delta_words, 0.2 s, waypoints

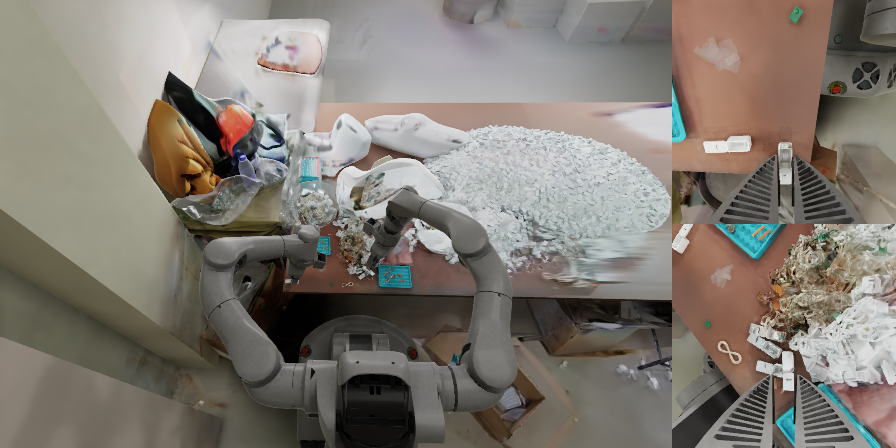R 106 1235 649, -23 97 -9, 69 23 69, 23. L -205 1260 603, -26 97 -1, 2 0 -100, 14. Camera 1296, -2 82 57, 100 3 0

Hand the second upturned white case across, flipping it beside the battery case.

R right 2 down 6 near 1 tipnear 1 cw 1 tipright 1 open 2 L right 1 down 7 near 2 tipaway 0 close 1
